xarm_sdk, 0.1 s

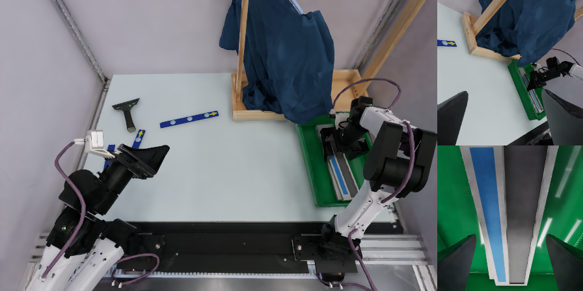R 311 -407 40, 13 1 -99, 10 -99 0, 88. L 191 188 305, 90 -44 1, -31 -62 72, 88. Camera -126 11 858, 51 2 -86, 1 -100 -2
right.set_servo_cartesian([311.2, -406.6, 40.2, -180.0, -7.7, 5.8])
right.set_gripper_position(850)
left.set_servo_cartesian([190.6, 187.6, 305.2, 89.6, -43.8, 64.3])
left.set_gripper_position(850)

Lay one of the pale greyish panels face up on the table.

right.set_servo_cartesian([310.9, -406.8, 40.1, -179.9, -7.7, 5.7])
right.set_gripper_position(809)
left.set_servo_cartesian([190.6, 187.6, 305.4, 89.6, -43.8, 64.3])
